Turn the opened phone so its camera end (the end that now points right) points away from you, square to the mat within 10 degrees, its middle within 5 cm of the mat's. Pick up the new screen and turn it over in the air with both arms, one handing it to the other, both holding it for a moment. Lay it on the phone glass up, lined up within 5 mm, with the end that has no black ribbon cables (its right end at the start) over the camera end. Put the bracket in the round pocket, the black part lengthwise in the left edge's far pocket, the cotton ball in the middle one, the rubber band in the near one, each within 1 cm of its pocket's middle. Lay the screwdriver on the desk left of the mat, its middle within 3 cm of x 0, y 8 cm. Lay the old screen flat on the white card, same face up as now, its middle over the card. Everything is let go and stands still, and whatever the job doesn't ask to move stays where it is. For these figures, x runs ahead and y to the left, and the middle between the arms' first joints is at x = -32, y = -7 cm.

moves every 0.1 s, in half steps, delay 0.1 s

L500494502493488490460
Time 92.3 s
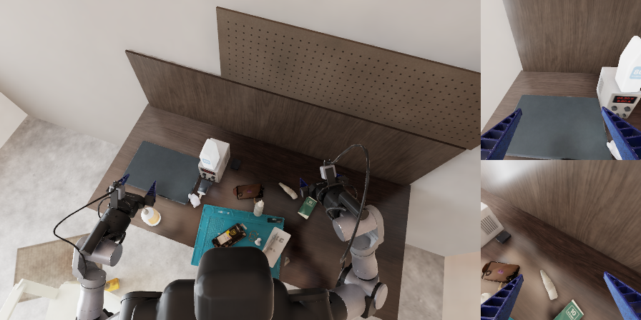C565 R575743345478558578596498528103e604743249 L417740341524525594597501475104e395750218

L502488506489474483460
L511474509486462475460
L515470509482456467473
L523466509482454467486
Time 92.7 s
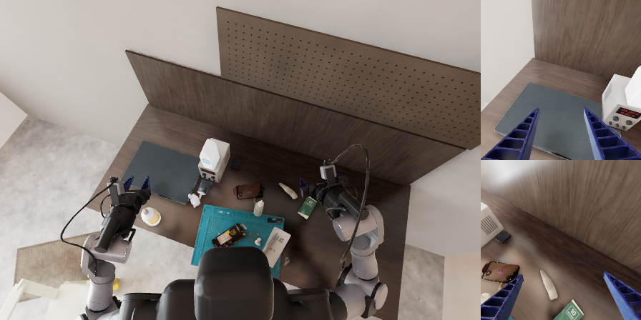C565 R575743345478558578596498528103e604743249 L415739342506533594599484500053e398754229

L526472506482454467500
L536480500482454467500
L536488496480454467500e437372616
L555506485480456467500e369260586
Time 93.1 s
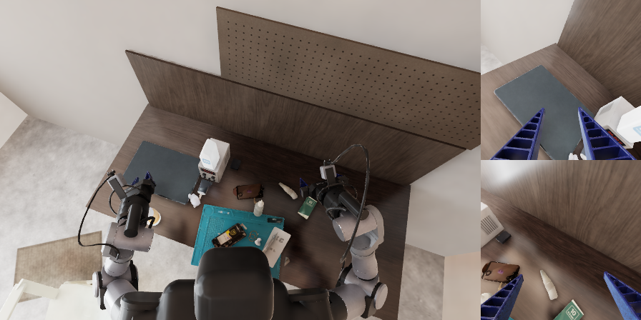C565 R575743345478558578596498528103e604743249 L420735342484548586585462537045e402749256

L550526469474448470500e393206587
L561554444468432464500e462202601
L554574427463416460500e520210605
L545586415461400456500e564266602
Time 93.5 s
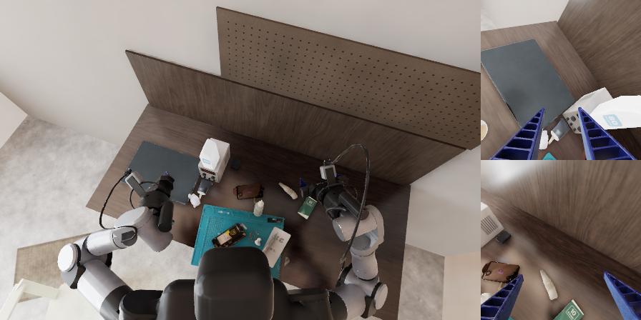C565 R575743345478558578596498528103e604743249 L438738340484561578572453551045e392720271

L541590413459390456500e590324593
L551590419459388456500e605384584
L570586426461392456500e609438575
L592582438468410462500e606480564
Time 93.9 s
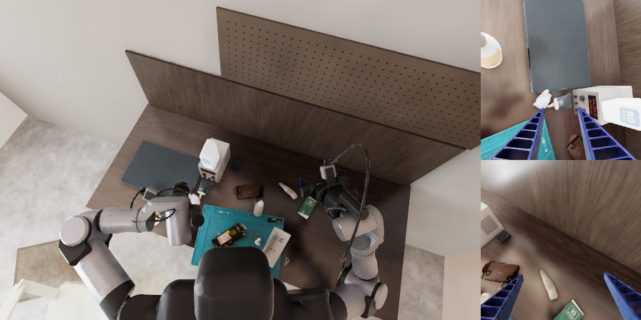C565 R575743345478558578596498528103e604743249 L450752329473582551527456585045e402700285

L603578452474434470500e593512548
L600572466483460477500
L596570470487468479500
L600574468485470479500
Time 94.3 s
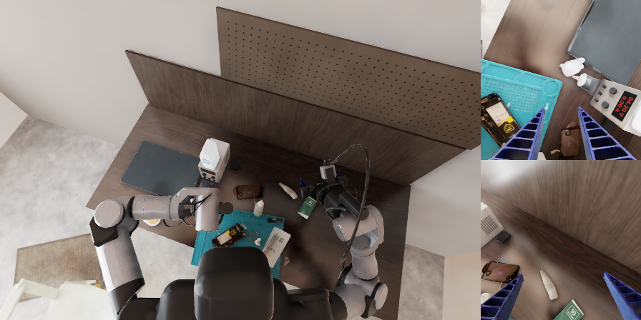C565 R575743345478558578596498528103e604743249 L471768319476594525479470593045e420701294

L600572470485470479500e565526514
L601572474485470481500e563520510
L597570478487470483500
L597570476487470481500
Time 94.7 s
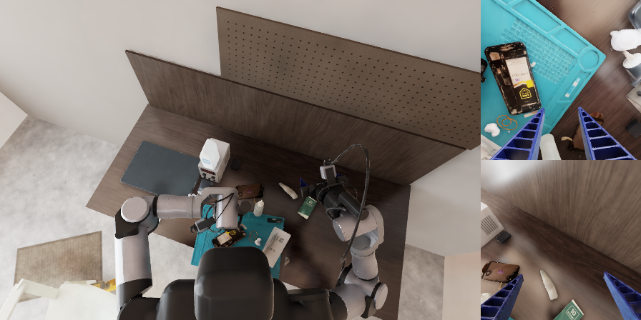C565 R575743345478558578596498528103e604743249 L492783313488599510455485588045e434709297

L593568476487470481500
L569552482489478485500
L547538487493486490500
L522518497498492496500
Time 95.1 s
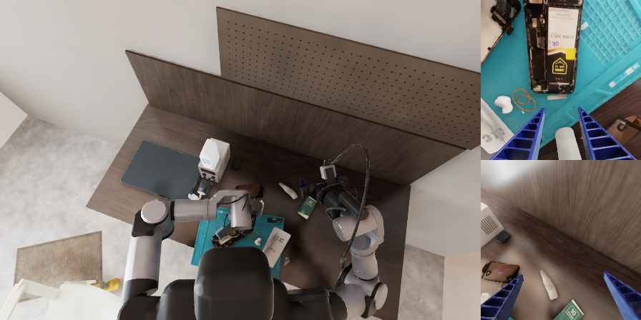C565 R575743345478558578596498528103e604743249 L509794309499600501439498579045e443717296

L506506496
hold
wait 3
L498508500
L500514500498496500500
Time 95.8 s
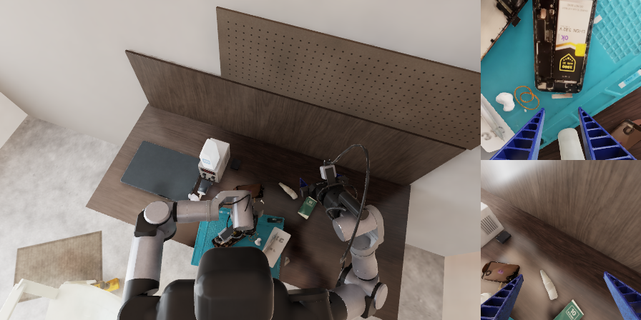C565 R575743345478558578596498528103e604743249 L511796308500600501437500578045e445719296

L500512500
L500512500
L500514500500496500500
L500514500
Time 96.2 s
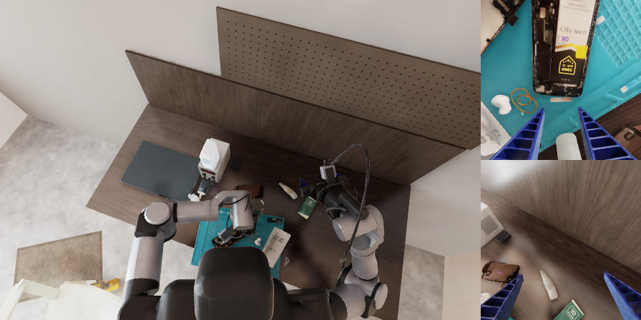C565 R575743345478558578596498528103e604743249 L511798308500600500435500576045e445720295

L502514498
L502514500
L502514498
L500512500
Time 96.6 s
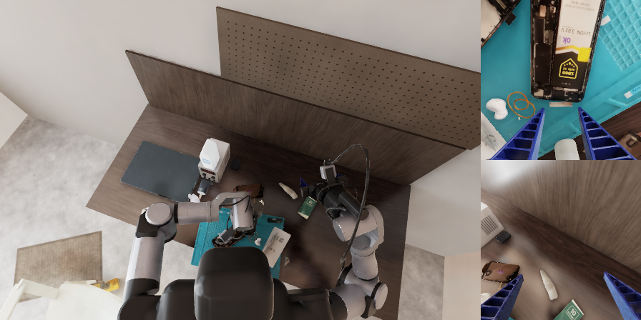C565 R575743345478558578596498528103e604743249 L511801308500600500434500575045e445722295

L500514498
L502512500
L502510498
L502510500
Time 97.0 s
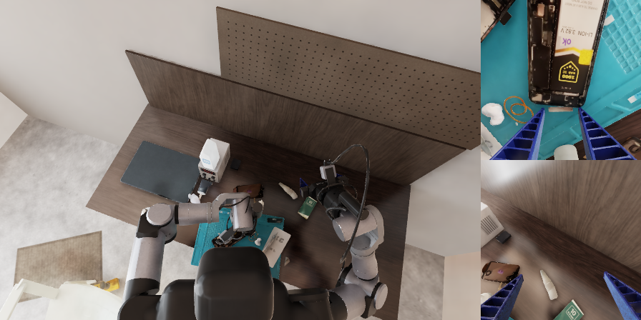C565 R575743345478558578596498528103e604743249 L511803308500600500434500575045e445723294

L502510500
L500500500
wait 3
L500500500500500500495
L500500500500500500495
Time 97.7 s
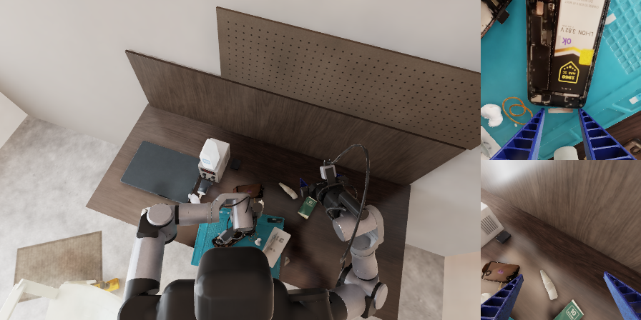C565 R575743345478558578596498528103e604743249 L511804309500600500434500575044e445723294

L500500500500500500490
L500500500500500500490
L500500500500500500490
L502500500500500500490
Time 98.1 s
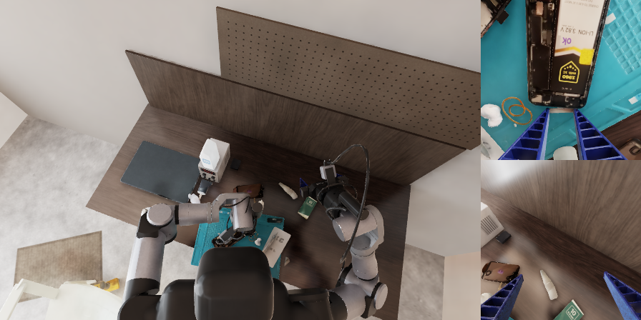C565 R575743345478558578596498528103e604743249 L511804309500600500434500575032e445723294

L502500500500500500490
L500500500500500500495
L500500500500500500495
L500500500500500500495
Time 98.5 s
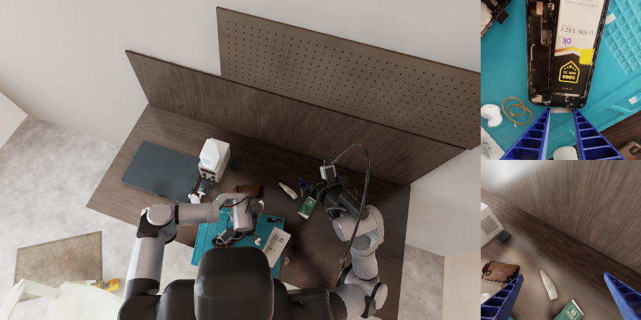C565 R575743345478558578596498528103e604743249 L511804309500600500434500575031e445723294

L500500500500500500505
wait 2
L510498505
L519496511
L507474514500510500500
L491452513500520500500
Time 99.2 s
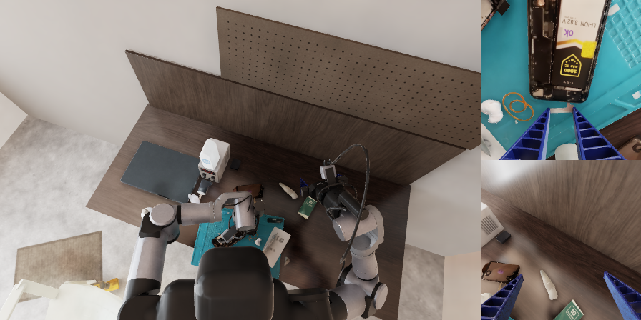C565 R575743345478558578596498528103e604743249 L512803309500600499436500577031e446722295

L450444527502532500500
L418446535502544498500
L388474543502548500500
L384500541500550500500
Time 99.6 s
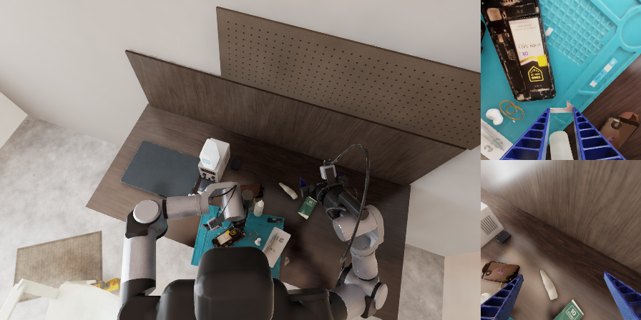C565 R575743345478558578596498528103e604743249 L500794315500600500459500591031e436716296

L386516537500546500500
L390518539500544500500e422510475
L418516527500532500500e447514479
L441512522500518500500
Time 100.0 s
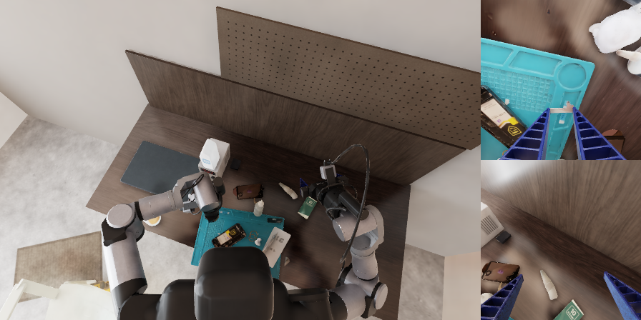C565 R575743345478558578596498528103e604743249 L478796323500600500494500600031e419715292

L475504512500510500500
L490500505
hold
hold
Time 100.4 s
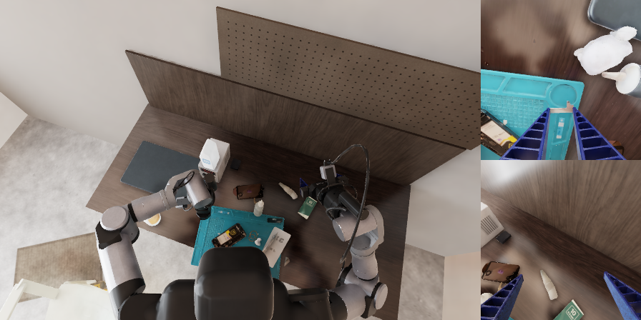C565 R575743345478558578596498528103e604743249 L473797325500600500500500600031e416716291

hold
L500514504
L498528506
L498532502
L498528500
L500516500500498500514
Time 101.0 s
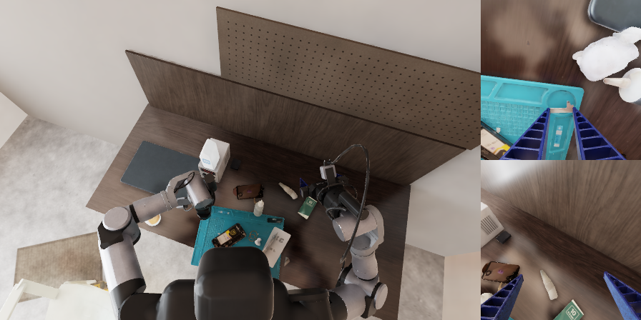C565 R575743345478558578596498528103e604743249 L472802326500600500500500600031e416718291

L498506500500498500508
L500502500
hold
hold
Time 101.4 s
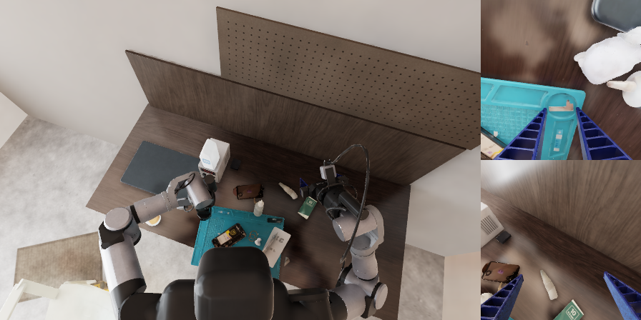C565 R575743345478558578596498528103e604743249 L472803326500600500499500600039e416719290

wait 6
L506480496500504500500
L514460493500508500500
L547446477500514500518
L576444461500520500518
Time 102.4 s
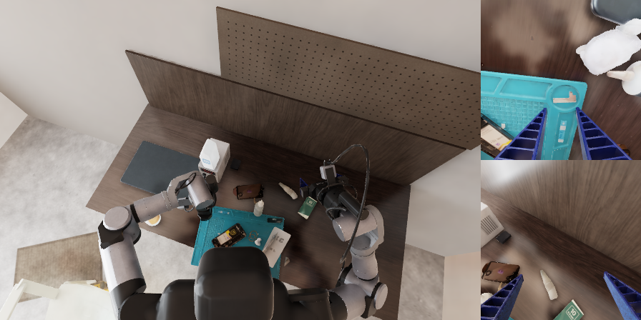C565 R575743345478558578596498528103e604743249 L475799324500600500503500600042e418717291

L603466446500524498510
L605488443502522500500
L606506437500522500500
L606512439500524500500e588528505
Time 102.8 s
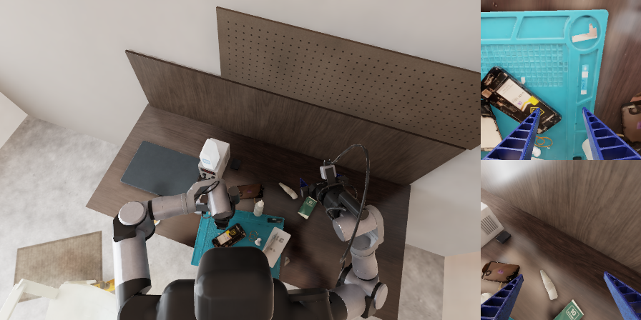C565 R575743345478558578596498528103e604743249 L495793313501600500518500598056e430717295

L601516444500522502500e592528498
L601518442500520500500
L572514460500514500500
L550510473500510500500
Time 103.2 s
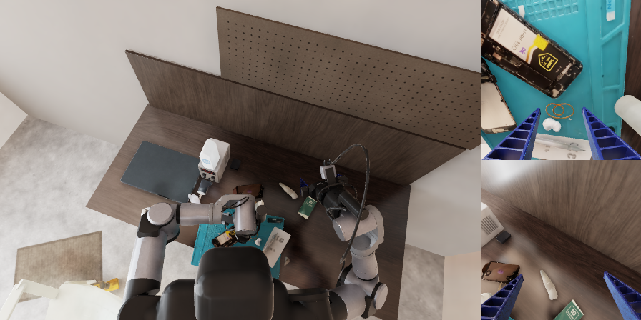C565 R575743345478558578596498528103e604743249 L516797300501600500533500594056e448721295

L523504491
L508500498
L498500504
hold
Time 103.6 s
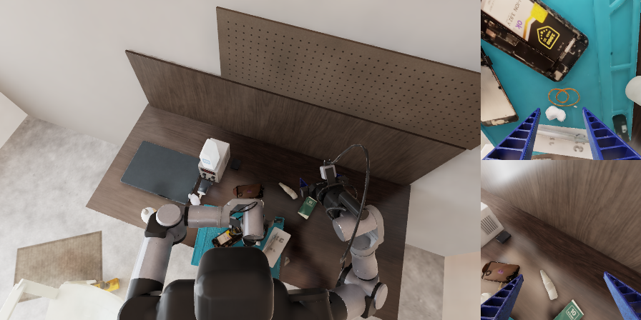C565 R575743345478558578596498528103e604743249 L520798298501600500536500593056e453722294

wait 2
L498504504
L498510504
L498512504
L498514502
L500514500
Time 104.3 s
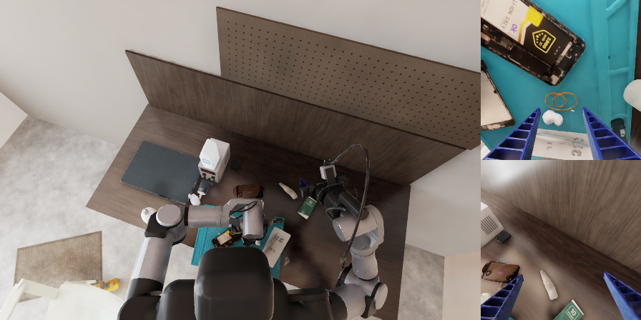C565 R575743345478558578596498528103e604743249 L520799299500600500536499593056e453722294

L500512498
L502512498e504492502
L502514498e504492502
L498510500
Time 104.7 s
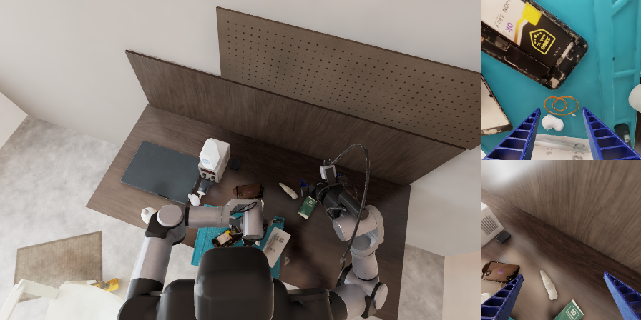C565 R575743345478558578596498528103e604743249 L520802299501600500536500593056e453723294

L498508500
L500508500
L500510498
L500510498
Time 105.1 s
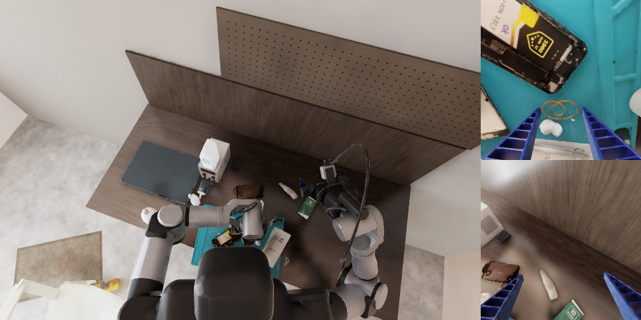C565 R575743345478558578596498528103e604743249 L520804299500600500536499593056e453722294

L502510496
L500500500
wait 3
L500500500500500500495
L500500500500500500495
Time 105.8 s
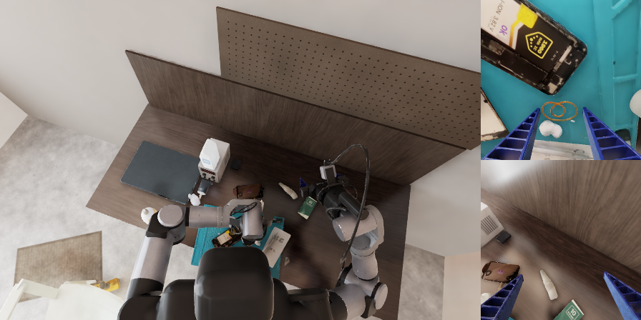C565 R575743345478558578596498528103e604743249 L520804299500600500536500593056e453723294

L500500500500500500495
L500500498500500500495
L500500500500500500495
L500500500500500500495
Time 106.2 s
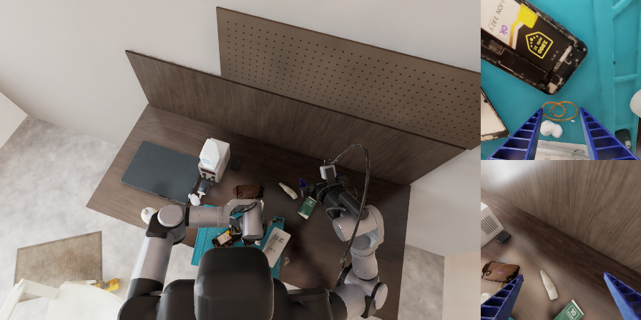C565 R575743345478558578596498528103e604743249 L520804299500600500536500593048e453723294

L500500500500500500495
L500500500500500500495
L500500500500500500495
L500500500500500500495
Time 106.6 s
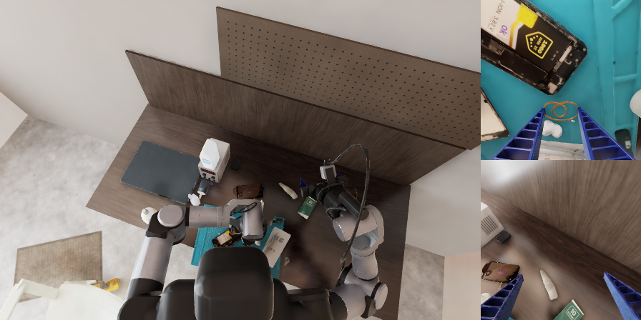C565 R575743345478558578596498528103e604743249 L520804299500600500536499593043e453723294

L500500500500500500495
L500500500500500500495
L500500500500500500508
hold
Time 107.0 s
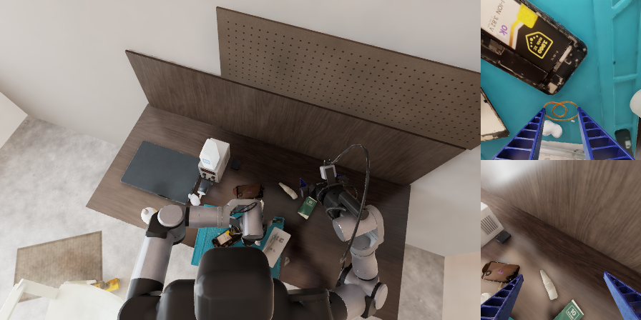C565 R575743345478558578596498528103e604743249 L520804299500600500536499593043e453723294

hold
hold
L494480496500498500500
L486460495
L457446485500494500500
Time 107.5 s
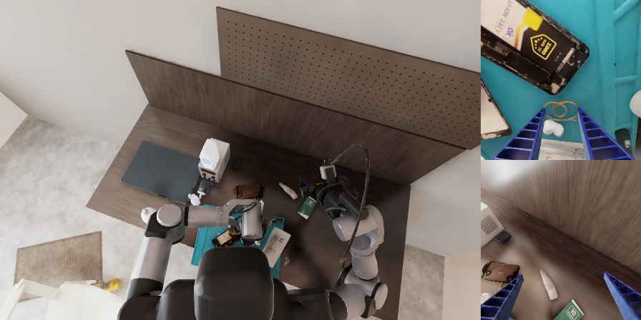C565 R575743345478558578596498528103e604743249 L519802299500600500535500594043e451722294

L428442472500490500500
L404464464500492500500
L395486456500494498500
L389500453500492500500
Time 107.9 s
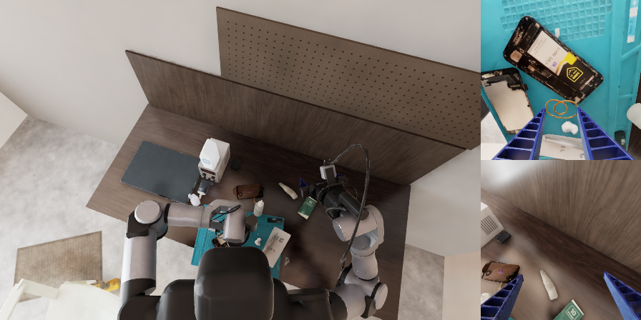C565 R575743345478558578596498528103e604743249 L503793294500600501528499596042e435718295

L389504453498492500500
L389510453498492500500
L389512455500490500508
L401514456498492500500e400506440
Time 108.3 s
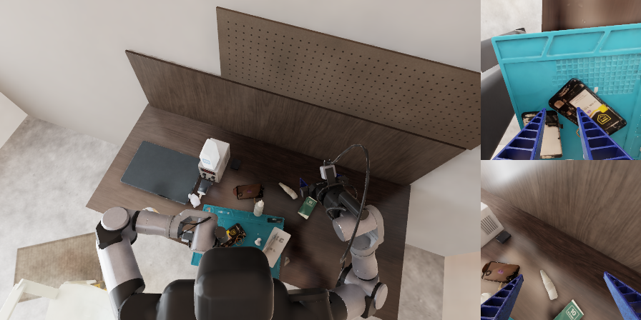C565 R575743345478558578596498528103e604743249 L479794286500600501521499598041e412717289

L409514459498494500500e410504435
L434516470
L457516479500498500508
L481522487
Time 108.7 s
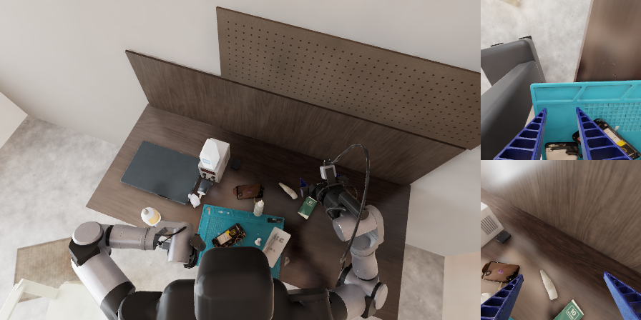C565 R575743345478558578596498528103e604743249 L463797280500600501517499599039e396717278

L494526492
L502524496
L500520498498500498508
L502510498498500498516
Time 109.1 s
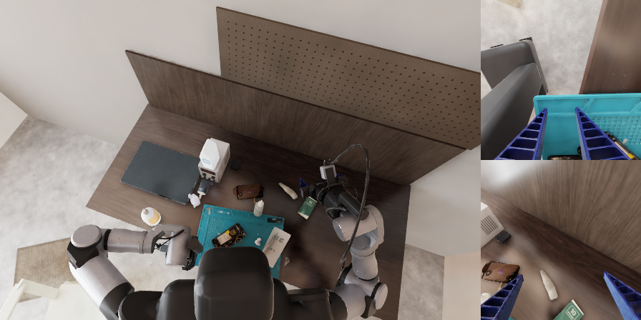C565 R575743345478558578596498528103e604743249 L461802279500600501517499599038e394719276

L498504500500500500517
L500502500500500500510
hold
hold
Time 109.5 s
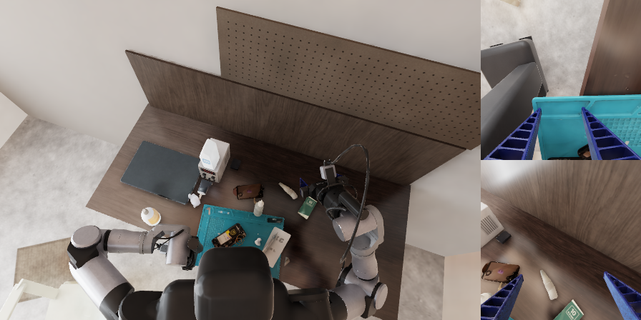C565 R575743345478558578596498528103e604743249 L461803279500600500517500599053e395719276

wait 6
L510476503500504500500
L518454507500508500500
L562448528504516500500
L597454538502520500500
L621476547502522500500
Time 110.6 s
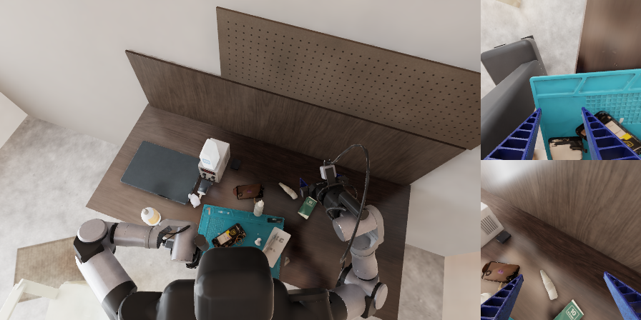C565 R575743345478558578596498528103e604743249 L469795280500600499525501597053e402718282

L621496553504520500500
L621510547502520500500
L615516547502520502500
L588514537500514502500
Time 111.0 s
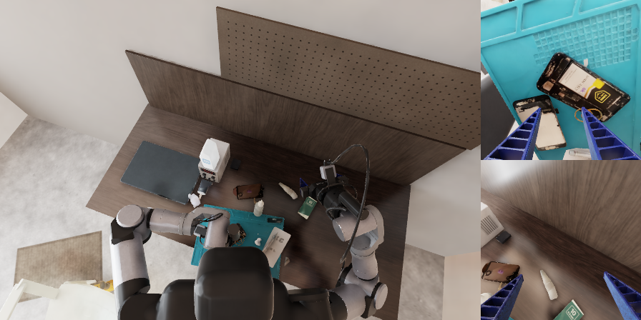C565 R575743345478558578596498528103e604743249 L495795289501600500540500591053e426721293

L564510528500508502500
L529504518
L508500507
L498498504
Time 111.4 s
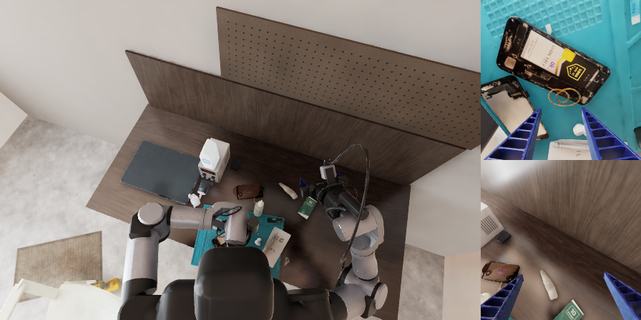C565 R575743345478558578596498528103e604743249 L506797293500600499546501589053e439721295

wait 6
L498506502502500498500
L498512504504500498500
L498512500
L500512498504498498500
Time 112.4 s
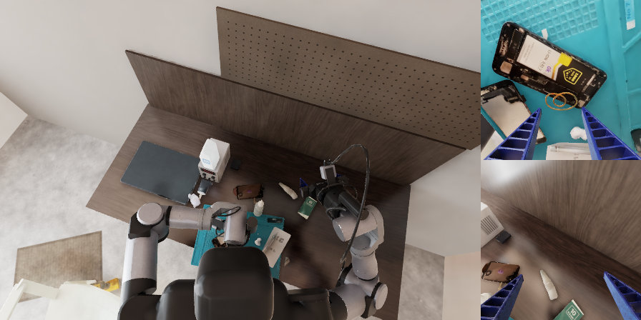C565 R575743345478558578596498528103e604743249 L506798295500600502546499589053e438722295

L500514500
L500512498
L500512500
L502516500
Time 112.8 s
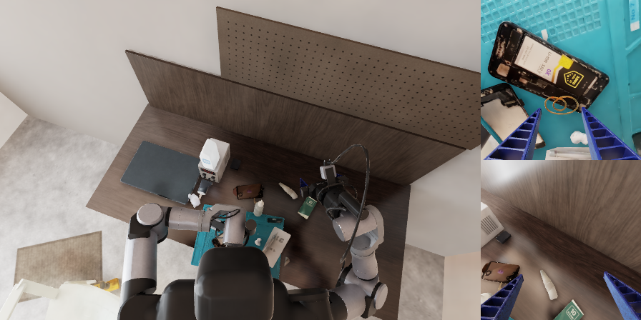C565 R575743345478558578596498528103e604743249 L506800295501600503545497589053e438723294

L502512498
L502508496
L502508498
L502508498
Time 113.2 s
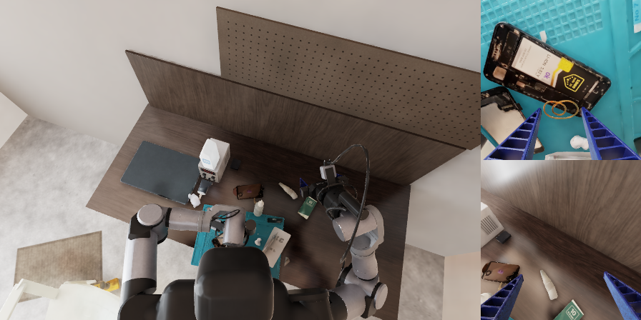C565 R575743345478558578596498528103e604743249 L505801295501600503544497590053e438723294

L502508498
L504508496
L504510496
L504506496500500498495
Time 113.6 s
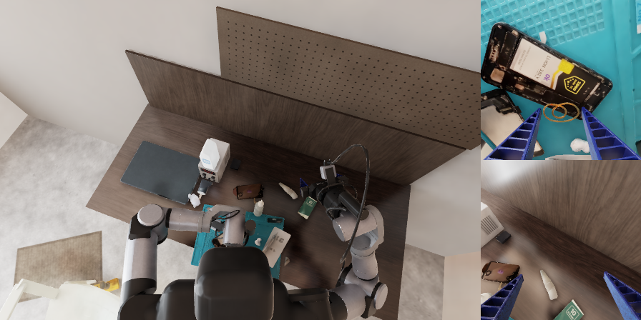C565 R575743345478558578596498528103e604743249 L505802295501600504544496590053e438724294

L500500500500500500495
L500500500500500500495
L500500498500500500495
L500502498500500500495
